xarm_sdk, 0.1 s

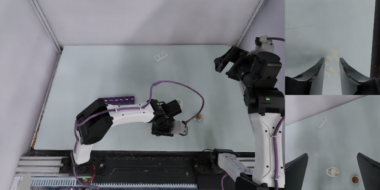R 303 -293 382, 95 5 -32, -8 -92 -37, 85. L 157 -53 40, -5 -28 -96, -98 19 0, 24. Camera -177 14 963, 51 2 -86, 1 -100 -1
right.set_servo_cartesian([303.0, -293.3, 381.6, -130.5, -60.5, -50.3])
right.set_gripper_position(850)
left.set_servo_cartesian([157.0, -53.4, 40.3, -179.9, -16.3, -101.0])
left.set_gripper_position(242)

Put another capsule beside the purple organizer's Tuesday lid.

right.set_servo_cartesian([303.0, -293.3, 381.7, -130.5, -60.5, -50.4])
left.set_servo_cartesian([152.8, -57.4, 40.4, -180.4, -16.6, -102.2])
left.set_gripper_position(244)
